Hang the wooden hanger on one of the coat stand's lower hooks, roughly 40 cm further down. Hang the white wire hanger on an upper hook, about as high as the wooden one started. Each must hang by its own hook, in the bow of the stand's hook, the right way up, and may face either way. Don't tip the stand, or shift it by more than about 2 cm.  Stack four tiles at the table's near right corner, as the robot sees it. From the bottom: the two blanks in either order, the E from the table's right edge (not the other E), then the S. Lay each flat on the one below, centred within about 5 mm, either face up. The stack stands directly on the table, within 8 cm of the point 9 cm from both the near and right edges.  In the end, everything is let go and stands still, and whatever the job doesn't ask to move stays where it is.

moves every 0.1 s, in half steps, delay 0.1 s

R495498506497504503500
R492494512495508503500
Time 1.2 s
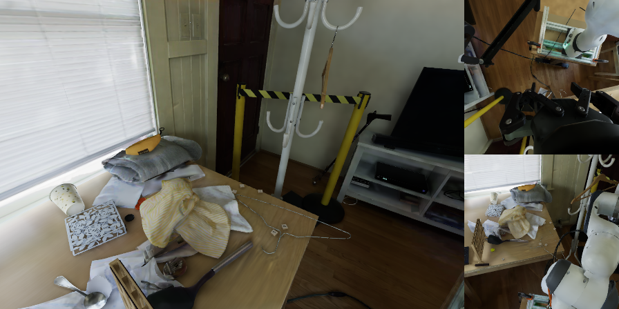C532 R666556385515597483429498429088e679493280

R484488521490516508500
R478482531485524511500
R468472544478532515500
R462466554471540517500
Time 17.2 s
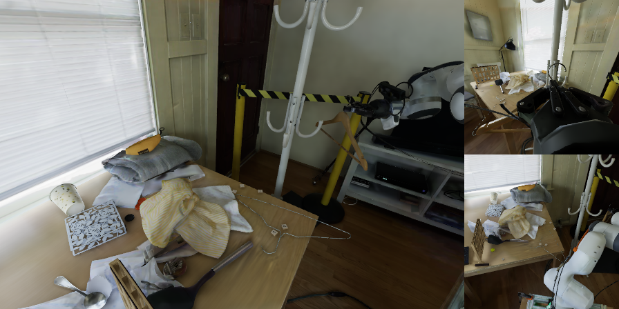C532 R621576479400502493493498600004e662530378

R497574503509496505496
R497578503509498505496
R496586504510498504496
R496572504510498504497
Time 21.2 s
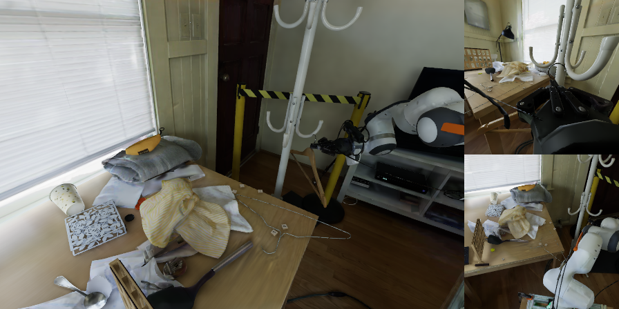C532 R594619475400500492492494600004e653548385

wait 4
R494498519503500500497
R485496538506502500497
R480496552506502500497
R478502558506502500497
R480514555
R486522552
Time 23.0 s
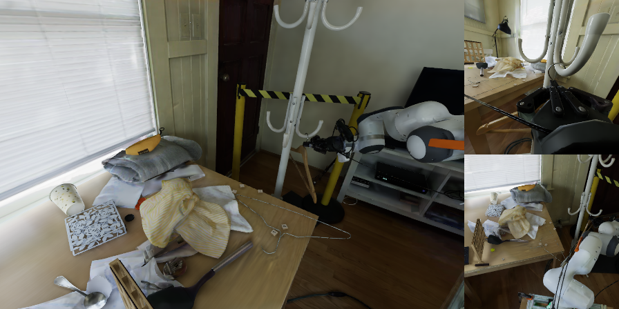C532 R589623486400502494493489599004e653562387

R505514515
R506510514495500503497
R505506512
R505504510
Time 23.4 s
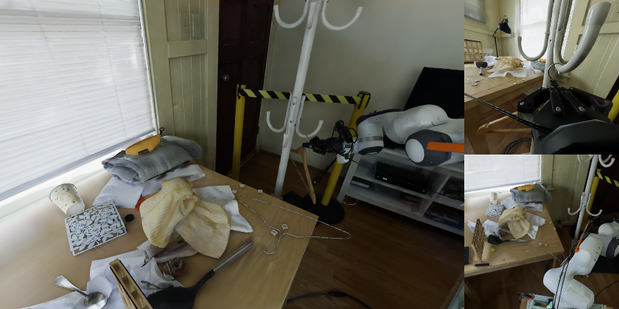C532 R589625486400502493493489599004e653565387

R505504510
R506502508
R506502508
R506502508
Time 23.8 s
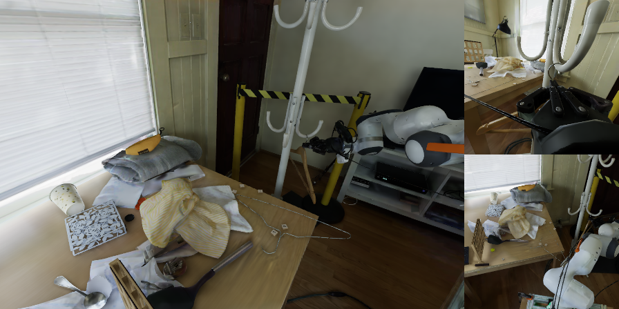C532 R589625487400501493493490599004e654566387

R503502505
hold
hold
hold
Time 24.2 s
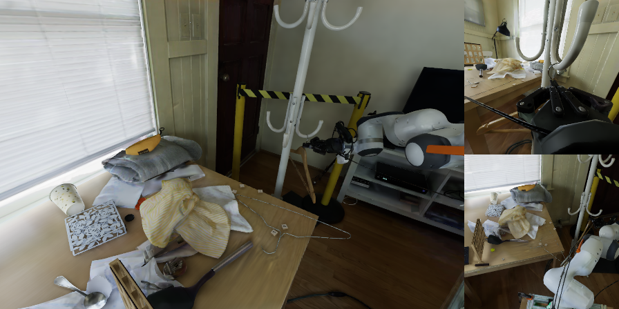C532 R590625488400499494494491599004e655568387

hold
hold
R501502496
R501502496
R501502496
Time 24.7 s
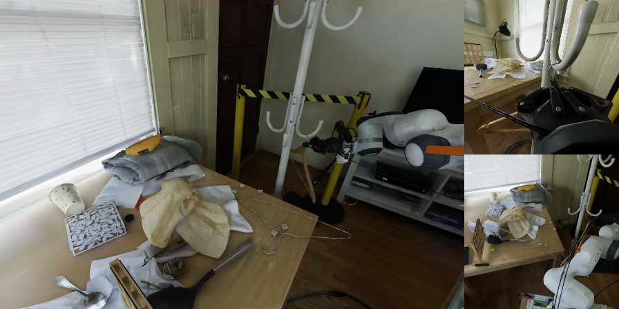C532 R590625488400500494494491599004e655569387

hold
hold
hold
hold
R501498499500502500521
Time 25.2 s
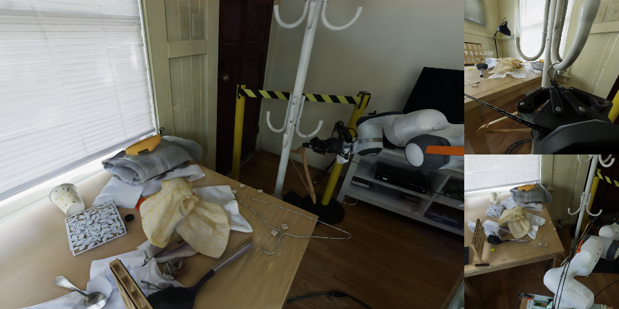C532 R590625488400500493493491599004e655569387

R501498499500502500521
R501498499500502500520
R501498499500502500510
hold
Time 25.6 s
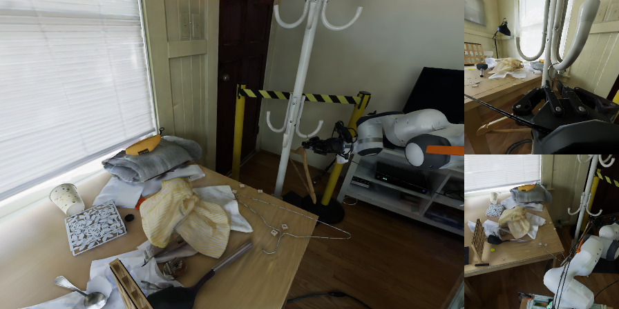C532 R590625488400500493493491599025e655568387

hold
hold
R497502500
R496502499
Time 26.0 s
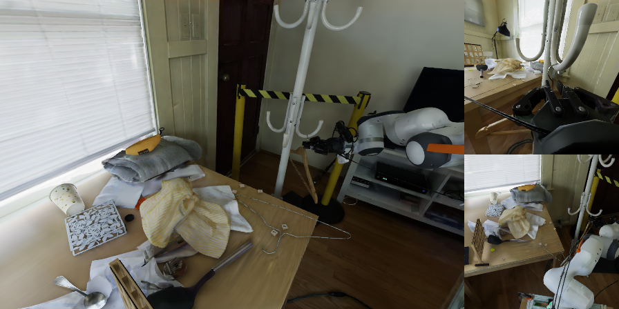C532 R591625488400500494494492599025e655567387

R496502499
R497502500
R526498507
R554496511
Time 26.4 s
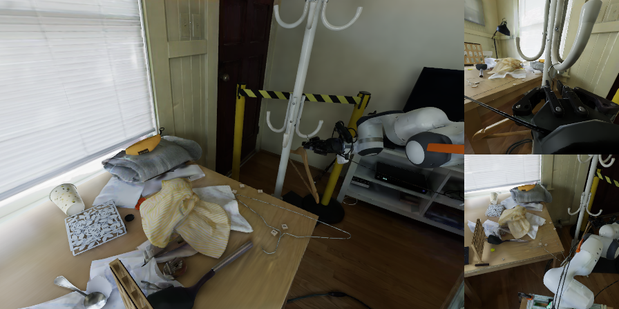C532 R590625487400500494494491599025e655566387

R579488496505496494500
R594482479509490487500
R586476467512486484500
R569468444514482478500
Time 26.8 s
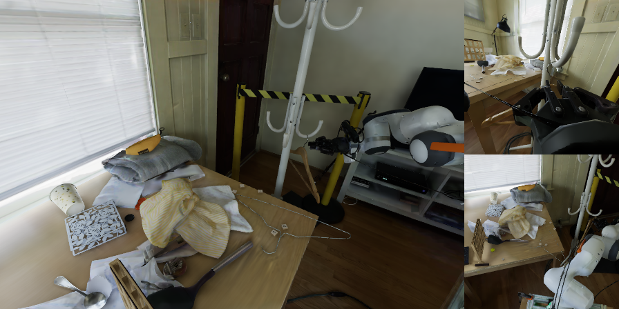C532 R600625488400505494493488599025e658564387

R553466424516480474500
R534470426513482477500
R527468416513482474500
R525470407515480471500
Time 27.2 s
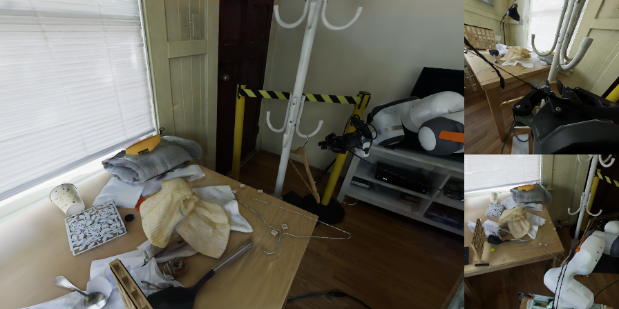C532 R608622480403519487483482597025e658553386

R521476420513484477500
R514478413516484474500
R508486408518484471500
R504494423514488475500
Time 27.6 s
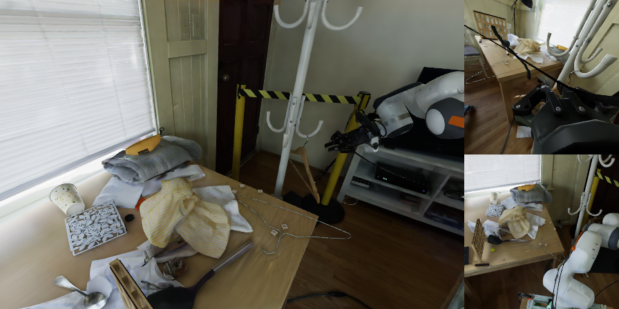C532 R611618469408533479471477593025e653538381

R487498421514488475500
R477504418516488474500
R475510421516488474500
R463512421517488475500
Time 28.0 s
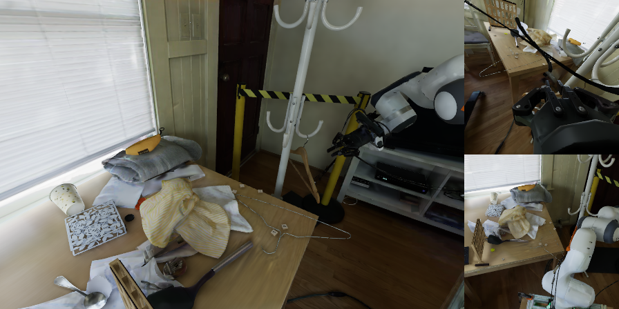C532 R609619457415547476461474588025e646525374

R456514426517490475500
R454516426516490477500
R467510446513492482500
R468510449512492484500
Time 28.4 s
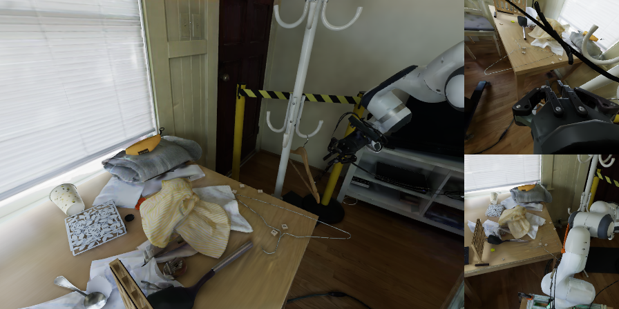C532 R601623445423558474452473583025e639516365

R466512451513492482500
R460516448515492481500
R467508462512494484500
R463508461513494485500
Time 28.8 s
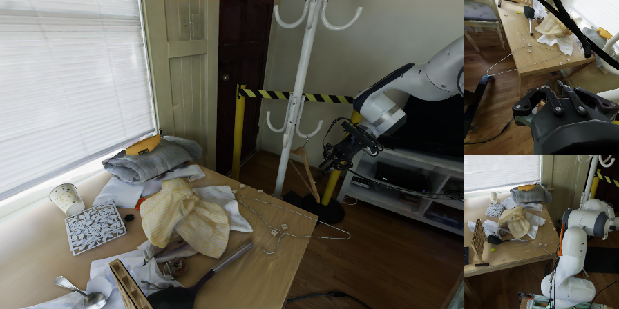C532 R594626436430566474445473579025e635510358

R461510460515492484500
R456514453516492479500
R466506466512494484500
R459506465513494485500
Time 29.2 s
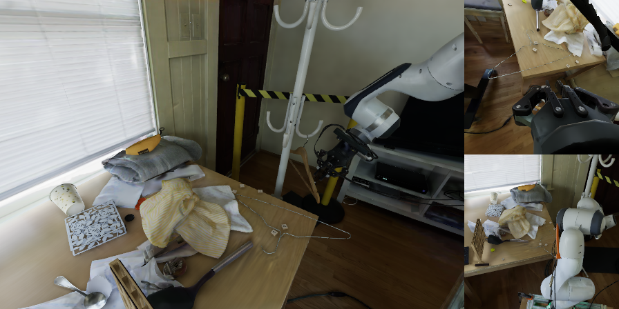C532 R588630427437574475439473574025e632506351

R457506464512494484500
R451510459515494481500
R460504472511496485500
R454504470511498485500
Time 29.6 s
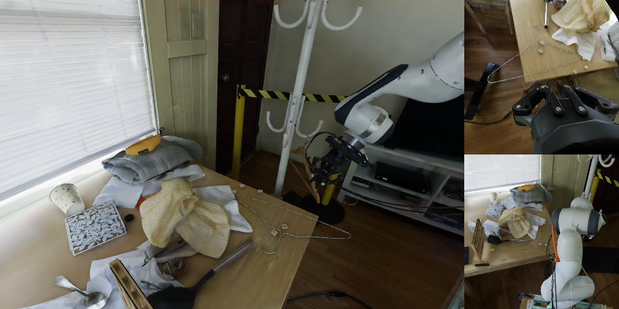C532 R581634419445580476432474568025e630503345

R453506469510498482500
R447510463513498479500
R455504475509500484500
R450504471509500484500
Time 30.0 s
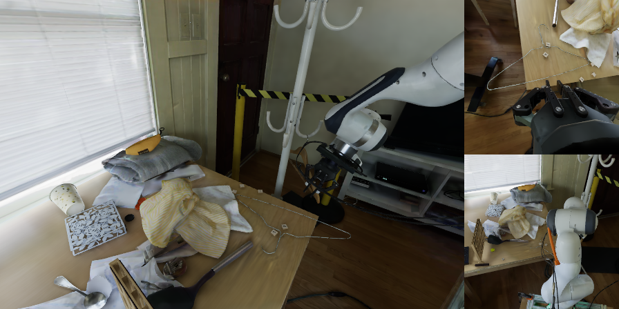C532 R574637410453586479426476563025e628501339

R450506471510498482500
R444510466512498481500
R452504478511500485500
R448506474511500485500
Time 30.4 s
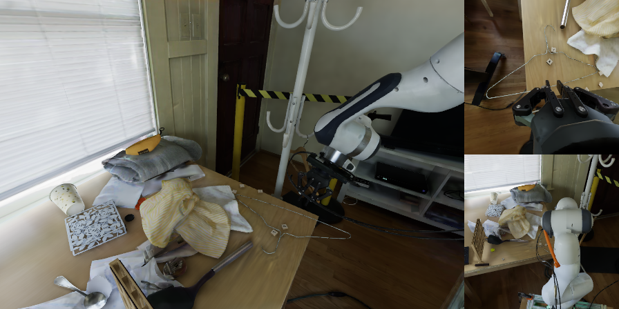C532 R567640402462591481421479557025e625500335

R445508472512500484500
R439512466513500482500
R448506477511502485500
R443510473511502485500
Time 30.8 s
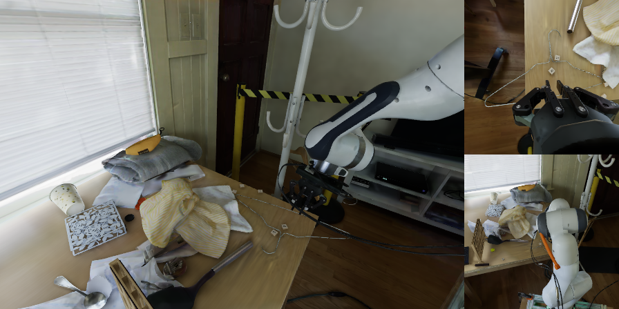C532 R561643393471595485416482552025e622500330

R442514475512500484500
R436520469513498482500
R444520482511502485500
R442524480512502484500
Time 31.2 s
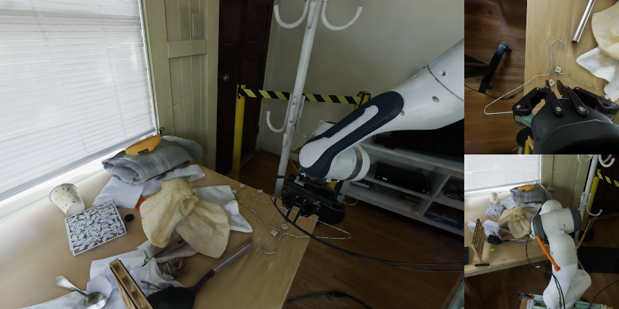C532 R554644385479597489413486547025e618500326

R445526486512502484500
R446524489512502484500
R443520495512504487500
R449516506509504490500
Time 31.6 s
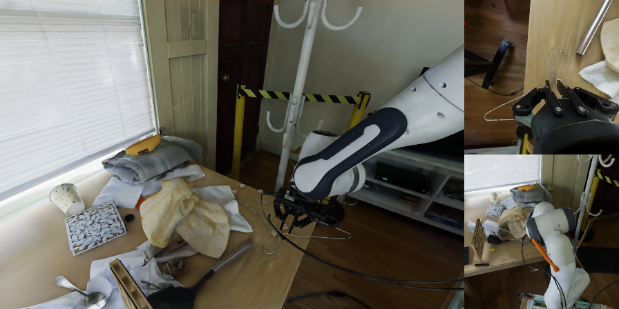C532 R548648376487599493410491542025e614502321

R454514515510506492500
R459512522510506492500
R460510523508508494500
R462508522507508493500
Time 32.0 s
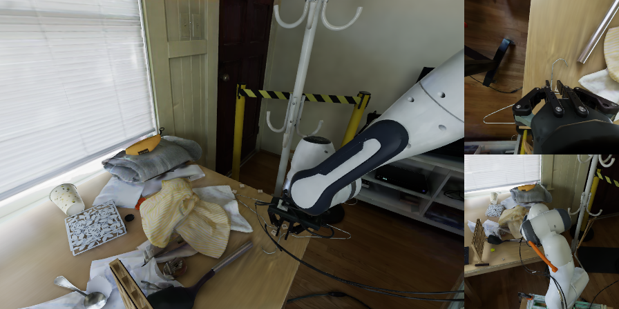C532 R545649373491599496409493540025e611503318

R460508521507506493500
R461508519507506493500
R463508518505506494500
R466508520504508496500
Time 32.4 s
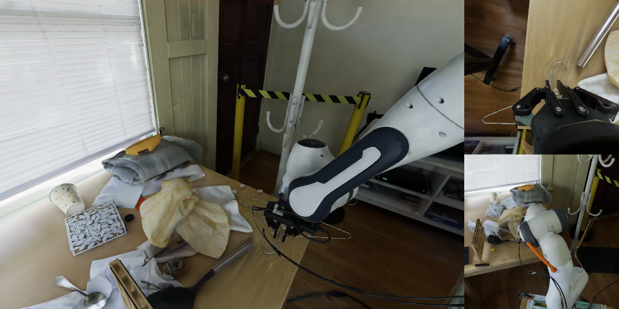C532 R543650371493600498408494538025e609504317

R470506524504508496500
R473502530503510497500
R475502531503510497500
R476500530503510497500
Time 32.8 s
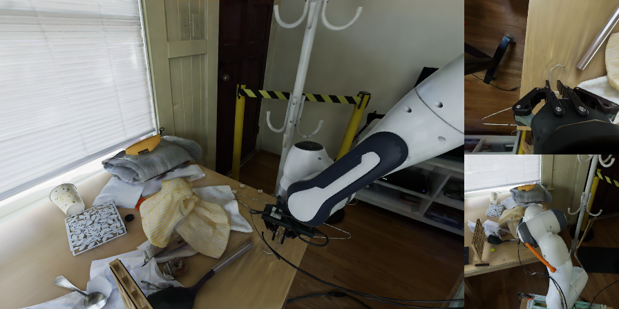C532 R542651370494600499408495538025e608505316

R476500530503508497500
R477500522501506499500
R478500515
R485498508
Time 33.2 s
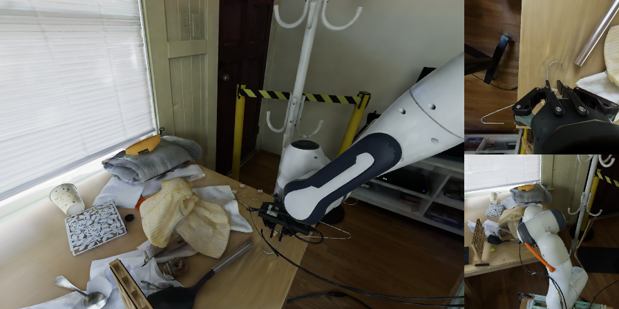C532 R541651373495600500409495541025e607506316

R490498502
R497496500
R501496499
R503496497
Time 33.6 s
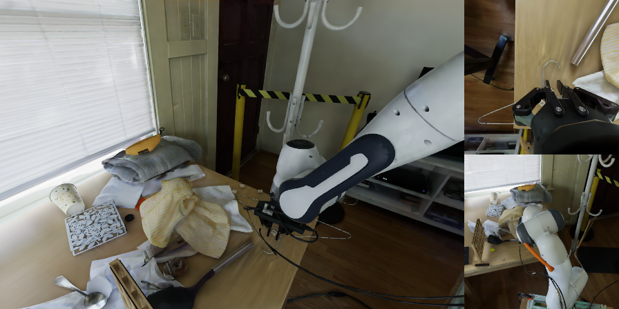C532 R539651374495600500409495541025e605507316

R503498497
R503498497
R503498497
R503498497
R503498497
R503498497
R503498497
R503498497
R503498497
R503498497
R501496496
R500496497
hold
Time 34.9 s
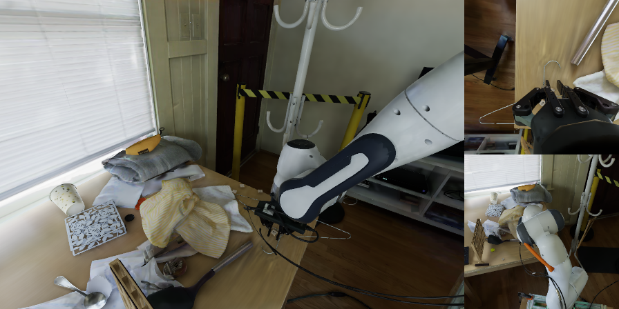C532 R539651374495600500409495542025e605507316

hold
hold
hold
hold
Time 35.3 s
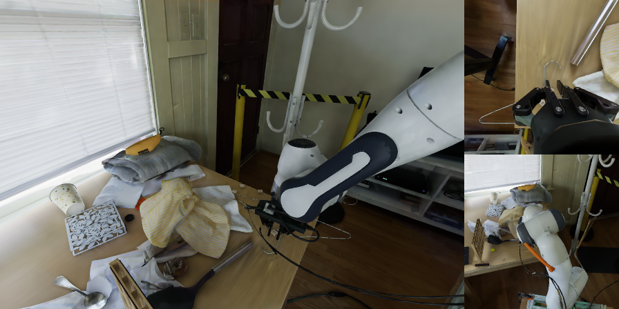C532 R539651374495600500409495542025e606507316

R503506497
R505512497500500497500
R507512498
R507516498
R508518500501502496500
R507518498
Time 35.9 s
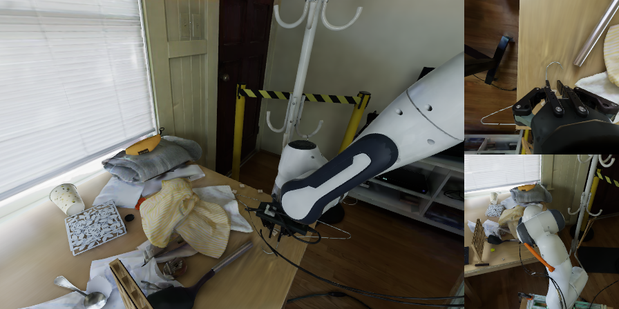C532 R540652373496600499409496542025e606507316

R507520501
R507524501
R506524503503502497500
R506526505504502496500
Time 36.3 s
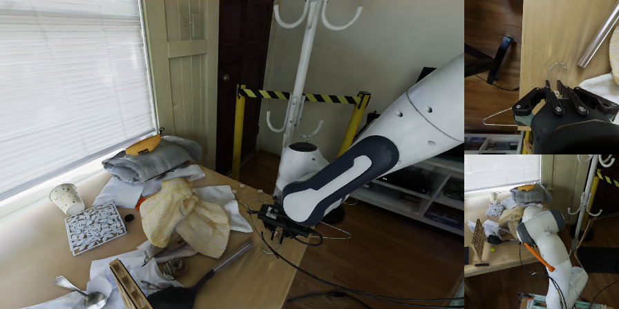C532 R542653371497600499409498541025e606507316

R505526510504504496500
R503526511504504496500
R503524511504504496500
R502522510
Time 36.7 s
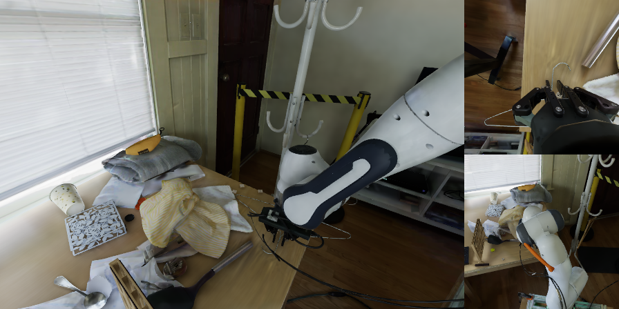C532 R543655371499600498409499541025e605508316

R501522511
R501522511
R498522511
R496522510
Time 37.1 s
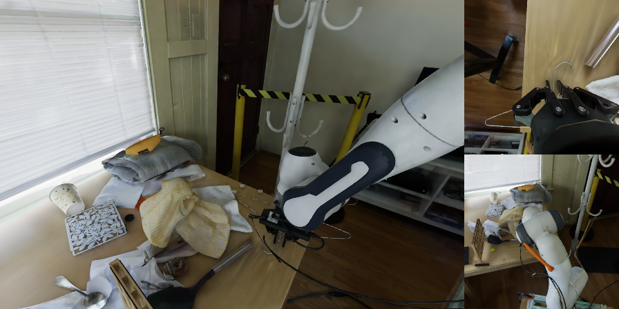C532 R544656371500600498409500541025e604508316

R495522512
R492524512
R494524513
R492524515
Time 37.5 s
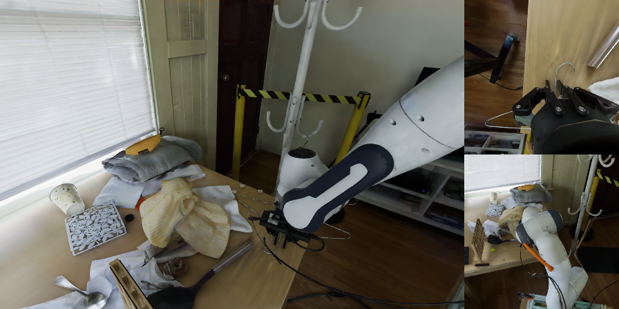C532 R545657370500600498409501541025e604509316

R491524516
R489524515
R489524515
R489524515
R489524515
R500500500500500500500
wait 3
R500500500500500500475
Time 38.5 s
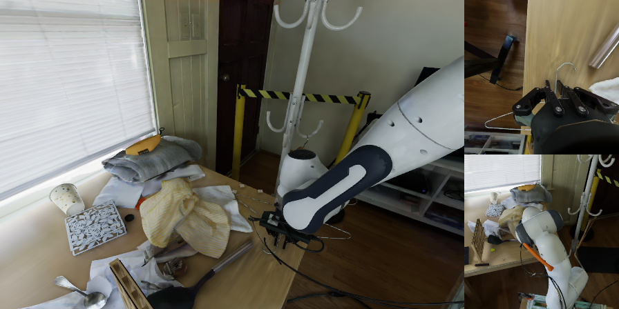C532 R545658370500600498409501542025e604509316

R500500500500500500475
R500500500500500500478
R500502500500500500488
hold
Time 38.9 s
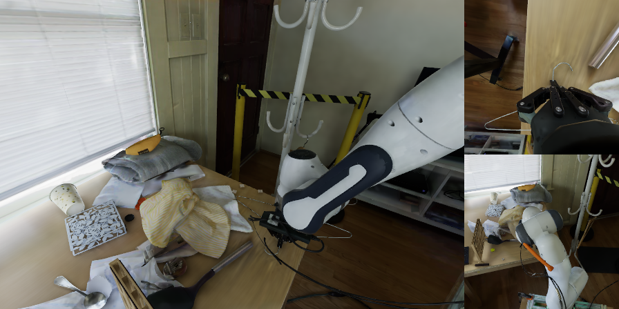C532 R545658370500600498409501542004e604509316

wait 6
R500476500
R500452500
R501428501
R504408501
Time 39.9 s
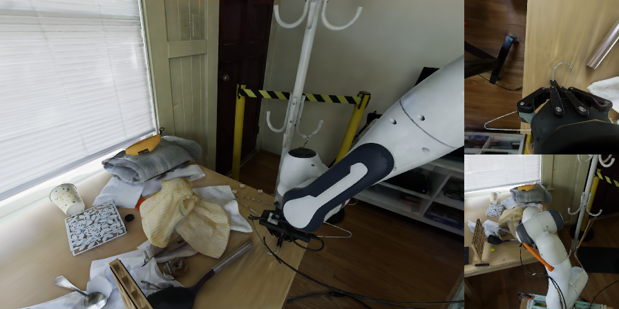C532 R544656371499600498409500541004e605508316

R507426498
R508450494
R511476494
R511492497503504494497
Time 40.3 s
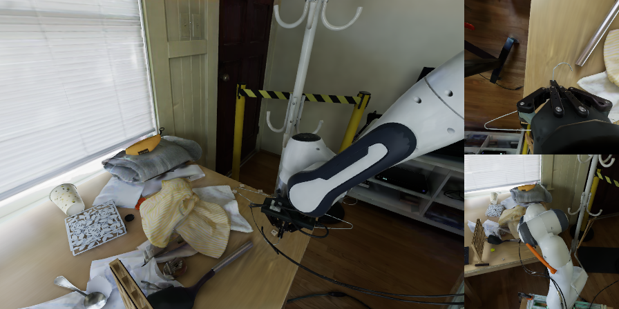C532 R544646371498600497409499540004e611503315

R508498500503504494497
R507496501504504496497
R503496503
R503496503
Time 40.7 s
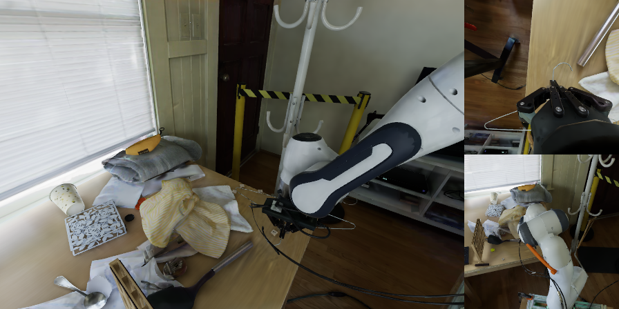C532 R545646370499600497409500541004e611502315

hold
hold
hold
hold
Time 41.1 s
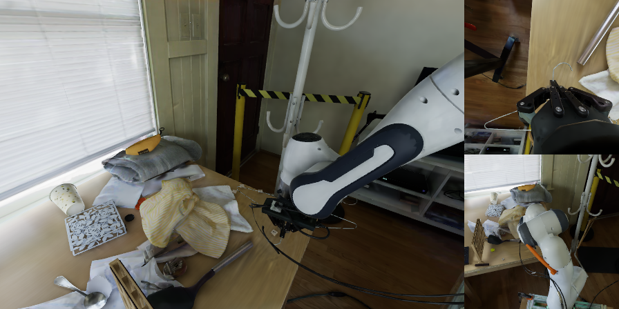C532 R545646371500600498409501542004e611502314

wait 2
R517482505495506503497
R537464509489512506497
R566436519482522511497
R588412525475528515497
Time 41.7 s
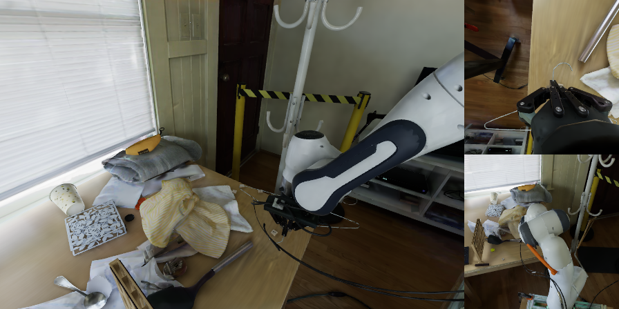C532 R548644372500600497411501545004e615500315

R599394530471534523497
R602384530470536527497
R598378529472534531497
R592376529473534533497
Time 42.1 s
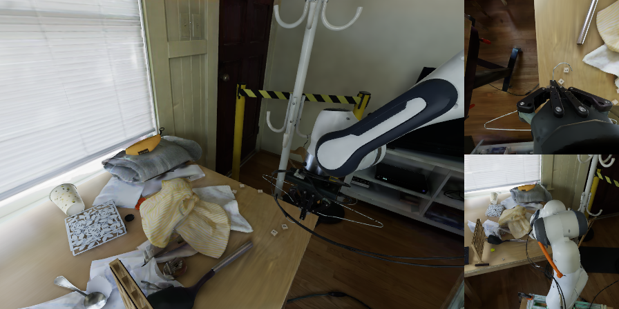C532 R563631379491599486420501560004e632493320

R584372535478532534497
R577370540479534535497
R569368549482534535497
R564366555484534536497
